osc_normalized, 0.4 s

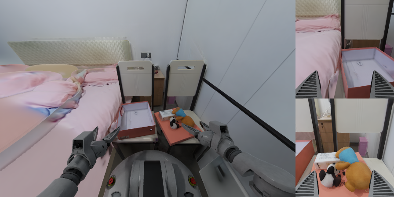R 386 -267 192, 89 12 -43, 13 -99 -1, 118. L 334 260 220, 93 1 -36, 1 -100 1, 119. Base. Camera 44 24 653, 81 0 -59, 0 -100 0

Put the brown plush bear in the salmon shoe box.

[0.485, -0.024, -0.151, -0.032, 0.094, 0.304, -0.97, 0.000, 0.000, 0.000, 0.000, 0.000, 0.000, -0.99, 0.000, 0.000, 0.000]
